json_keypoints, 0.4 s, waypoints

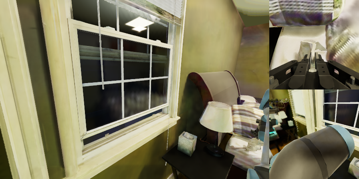R 169 -810 129, 5 -57 -82, -100 -8 0, 9. Camera 228 541 718, 75 -63 -20, -64 -77 0
{"arm": {"points": [162.8, -741.9, 227.2, 183.3, -808.9, 128.6, 154.1, -811.3, 128.6]}}

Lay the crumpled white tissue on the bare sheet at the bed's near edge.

{"arm": {"points": [155.6, -768.1, 179.6, 172.0, -835.9, 81.4, 151.6, -837.7, 81.3]}}
